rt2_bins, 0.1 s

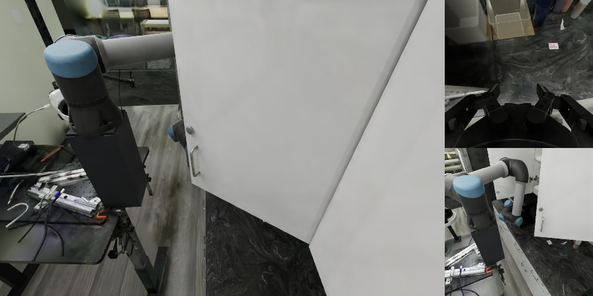R 411 275 237, 44 -9 -89, -16 -99 2, 74. Camera 356 -639 1037, 5 77 -64, 100 -7 0

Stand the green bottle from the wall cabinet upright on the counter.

0 140 123 149 129 121 126 32
